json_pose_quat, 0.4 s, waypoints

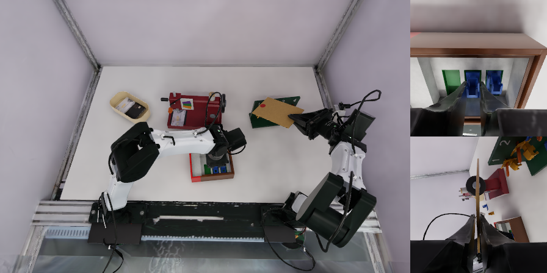R 294 -314 211, 80 51 -31, -21 -24 -95, 3. L 189 -44 37, 29 3 -96, 12 -99 0, 14. Camera -147 -22 874, 48 2 -88, 2 -100 -1
{"right": {"position": [0.294, -0.314, 0.211], "rotation": [0.503, -0.725, 0.359, -0.304], "gripper": 0.003}, "left": {"position": [0.189, -0.044, 0.037], "rotation": [0.009, -0.987, -0.059, -0.148], "gripper": 0.014}}

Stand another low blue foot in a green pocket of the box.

{"right": {"position": [0.295, -0.315, 0.210], "rotation": [0.504, -0.725, 0.357, -0.305], "gripper": 0.000}, "left": {"position": [0.189, -0.045, 0.033], "rotation": [0.009, -0.987, -0.058, -0.150], "gripper": 0.000}}
